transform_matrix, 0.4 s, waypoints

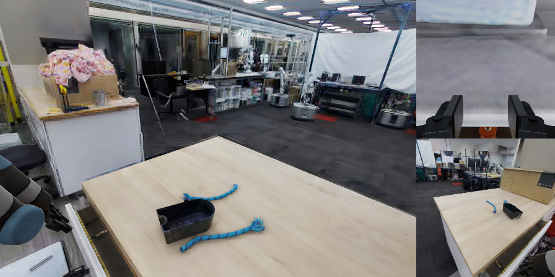R 201 264 -26, 39 2 -92, -4 100 1, 34. Camera 192 -407 512, 63 67 -39, 74 -67 5
matrix: -0.918 -0.039 0.394 0.201 -0.033 0.999 0.022 0.264 -0.395 0.007 -0.919 -0.026; gripper: 0.034

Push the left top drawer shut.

matrix: -0.908 -0.039 0.417 0.207 -0.036 0.999 0.016 0.263 -0.417 -0.001 -0.909 -0.050
